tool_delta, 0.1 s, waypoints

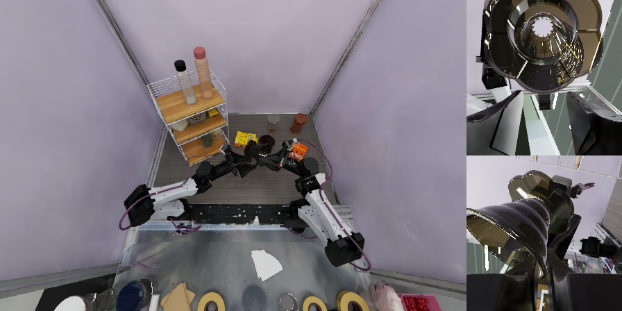R 116 633 334, -89 -13 44, -7 99 14, 9. L 60 607 305, 90 -26 36, -32 -94 13, 50. Camera 951, -2 87 49, 100 2 0

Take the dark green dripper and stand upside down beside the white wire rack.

R501499500500501500491 L500502499499500500458
